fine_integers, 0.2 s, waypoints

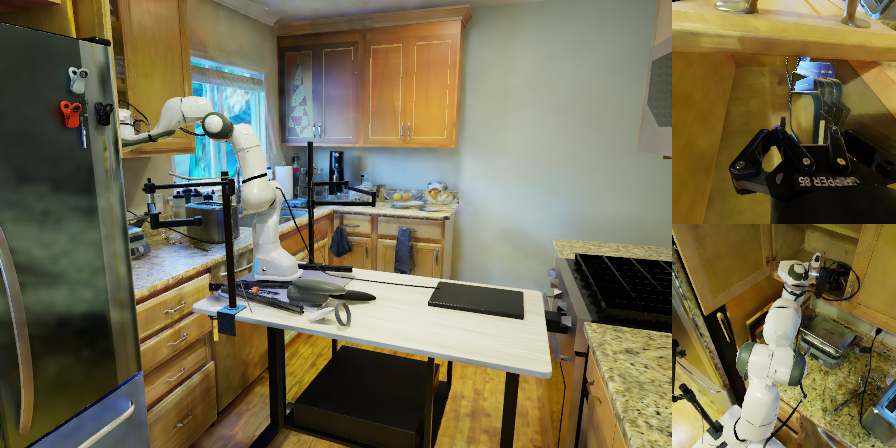R 758 55 576, 60 -78 -18, -11 14 -98, 52. Camera -934 1558 578, 36 -91 -20, -93 -37 0
75842,5518,57647,-7004,20216,-16886,5171

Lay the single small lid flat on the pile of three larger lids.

75771,5413,57039,-7321,21092,-16059,5171
